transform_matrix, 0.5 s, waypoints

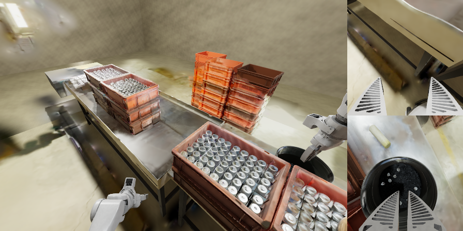R 470 -593 254, 8 -5 -100, 27 -96 7, 19. L 441 242 -48, 50 2 -86, 0 -100 -3, 119. Base. Camera 57 27 799, 81 0 -58, 0 -100 0
right matrix: 0.958 0.275 0.081 0.470 0.279 -0.959 -0.048 -0.593 0.065 0.068 -0.996 0.254; gripper: 0.019
left matrix: 0.864 -0.002 0.503 0.441 -0.017 -1.000 0.024 0.242 0.503 -0.029 -0.864 -0.048; gripper: 0.119
base: 0.000 0.000 0.000

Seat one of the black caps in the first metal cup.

right matrix: 0.985 -0.138 -0.102 0.405 -0.140 -0.990 -0.022 -0.606 -0.098 0.036 -0.995 0.167; gripper: 0.020
